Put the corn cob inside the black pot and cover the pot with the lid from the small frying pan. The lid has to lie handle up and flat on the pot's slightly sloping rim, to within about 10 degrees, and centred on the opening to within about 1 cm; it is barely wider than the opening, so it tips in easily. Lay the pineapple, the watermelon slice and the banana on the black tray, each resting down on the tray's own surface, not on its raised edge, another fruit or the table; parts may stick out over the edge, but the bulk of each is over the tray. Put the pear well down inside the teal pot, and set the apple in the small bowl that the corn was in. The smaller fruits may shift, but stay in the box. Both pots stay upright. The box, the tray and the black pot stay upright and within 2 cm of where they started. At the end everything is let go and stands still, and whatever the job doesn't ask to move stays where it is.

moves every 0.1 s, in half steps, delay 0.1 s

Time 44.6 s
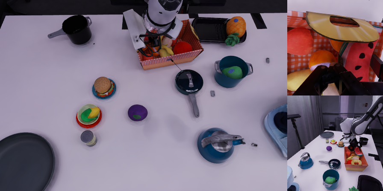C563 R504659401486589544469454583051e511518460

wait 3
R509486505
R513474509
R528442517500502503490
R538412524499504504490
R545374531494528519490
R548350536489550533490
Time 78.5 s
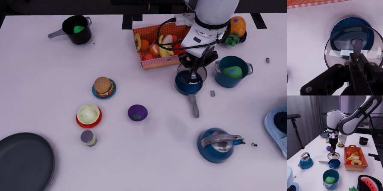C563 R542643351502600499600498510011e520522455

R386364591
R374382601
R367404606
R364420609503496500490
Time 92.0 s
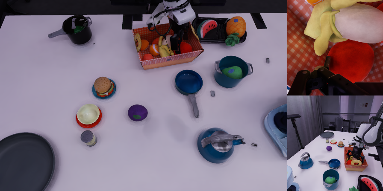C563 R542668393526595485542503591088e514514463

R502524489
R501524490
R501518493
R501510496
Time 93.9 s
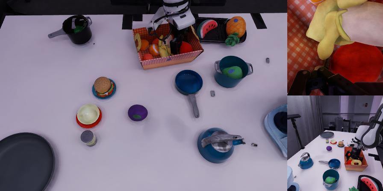C563 R542671391525596485543503590088e513517461

R502500507
R502500504
hold
hold
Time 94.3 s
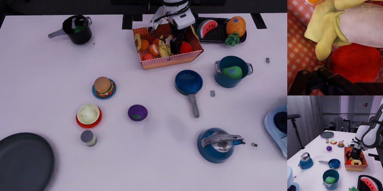C563 R542671391525596485543503590088e513517461

hold
R501500501500498500460
R501500501500498500460
R501500501500498500460
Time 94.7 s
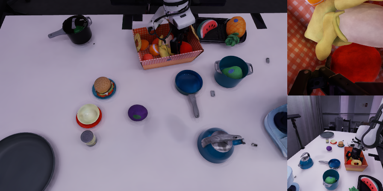C563 R542671391525596485543503590075e514517461

R503502503501498499460
R503504503501500499460
R503504503501500499460
R503504503501500499460
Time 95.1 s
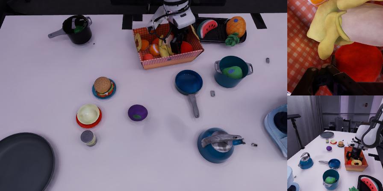C563 R542670391525596485543503590071e513516461

R503504503
R501504501
R501504501
R501504501
R496488502
R489472500
R475438501
R460404499
R443360497
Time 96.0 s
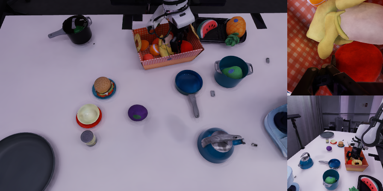C563 R541667391527595486543501590071e513513465

R432328497497500506490
R413326477496504510490
R399334459495510512490
R384372428493516513490
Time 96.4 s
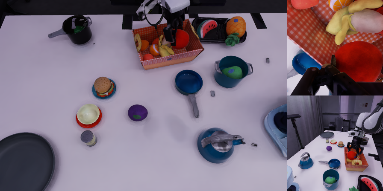C563 R530646388525596486544502590071e515504477

R371410401493520513490
R361450380492524512490
R357480366493526510490
R358504356492528509490
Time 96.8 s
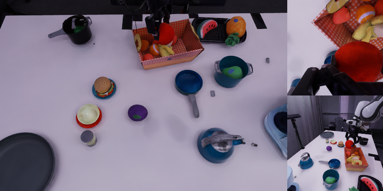C563 R511634377516597480553509584071e515502480

R364520347492528509490
R366532344492528509490
R365536340489528509490
R363540339488528510490
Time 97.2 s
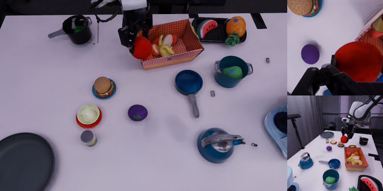C563 R491636359508597476564514576071e508510471

R362542337486528512490
R359546337486526512490
R360548336486524512490
R365550340488522510490
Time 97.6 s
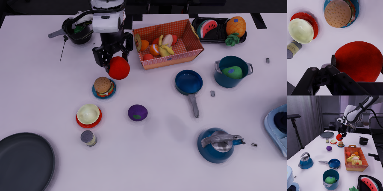C563 R470643339499595470573521565071e502527457

R369550347489520509490
R385544362489514509490
R402540377492512509490
R427530400493508507490
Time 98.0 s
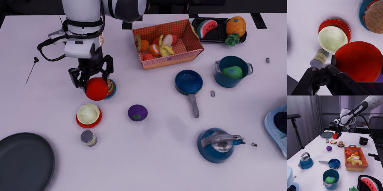C563 R454649325495594467578524558071e498544449

R446520417493504507490
R466508439493502507490
R480500454496500507490
R487496467497500506490
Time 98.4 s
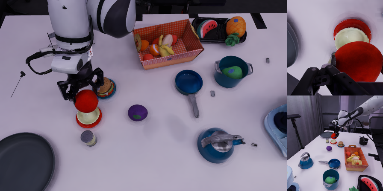C563 R450652319494594466578526556071e496554446

R492492473497500506490
R492492479497500506490
R492494482497500506490
R495496485
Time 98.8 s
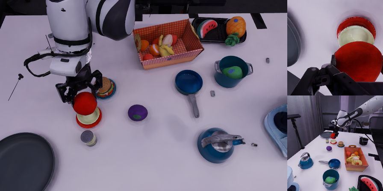C563 R449651317493593465578527556071e497557445

R497498489
R497498494
hold
hold
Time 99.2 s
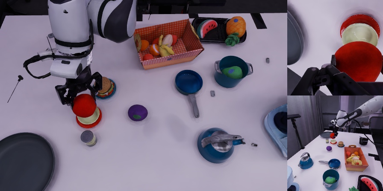C563 R449651315491593465578529556071e497559444

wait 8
R503500503
R504500501
R504500501
R504500501
R504500501
R504500501
R501514501
R499528501500502500490
R494550500
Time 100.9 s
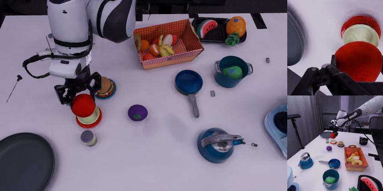C563 R448652316491593465578528556071e497560444

R490570499
R488572495
R487566491496502504490
R487548482493502505490
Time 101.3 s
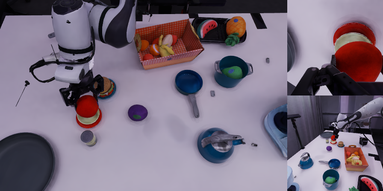C563 R449662319493594468579525556071e497563444

R486534479492502506490
R488518478492502506490
R488508478492502506490
R488502478492500506490
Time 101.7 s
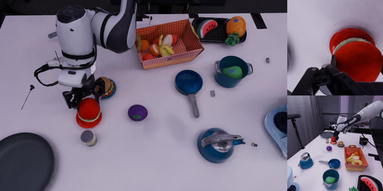C563 R449666319493594468579525556071e497567443

R489502479492500506490
R489502479492500506490
R489504482493500505490
R491504483495500506490
R494504489
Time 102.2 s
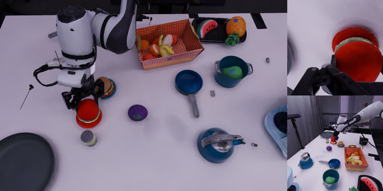C563 R448666317491593465579528555071e497568443

R497502492
R497500497
R496500502
R494498503
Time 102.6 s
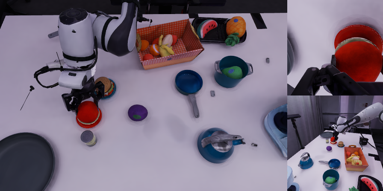C563 R448666316490593464578530555071e497570443

R496498504
R497500503
hold
hold
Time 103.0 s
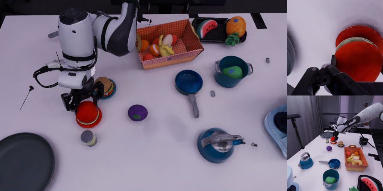C563 R447666316490593464578530555071e497570443

hold
hold
hold
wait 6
R500500503501500499514
